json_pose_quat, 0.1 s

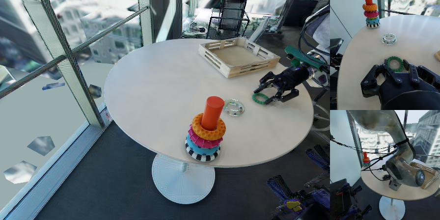R 530 -49 14, 17 80 -58, 98 -21 0, 61. Camera 291 530 438, 61 -34 -71, -49 -87 0
{"arm": {"position": [0.530, -0.049, 0.014], "rotation": [0.291, -0.691, -0.557, -0.357], "gripper": 0.061}}

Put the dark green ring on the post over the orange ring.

{"arm": {"position": [0.530, -0.048, 0.015], "gripper": 0.022}}
